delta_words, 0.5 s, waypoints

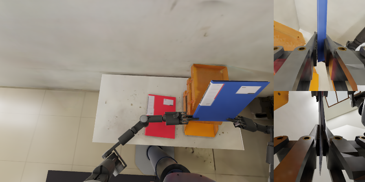R 571 823 73, -93 -31 20, -6 -41 -91, 3. L 374 840 79, 99 -16 2, -5 -42 -90, 9. Camera 1119, 0 96 29, 100 0 0

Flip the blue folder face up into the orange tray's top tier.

R right 21 down 20 away 6 tipnear 21 cw 1 tipleft 2 close 3 L right 21 down 13 away 5 tipnear 21 cw 1 tipleft 2 close 9
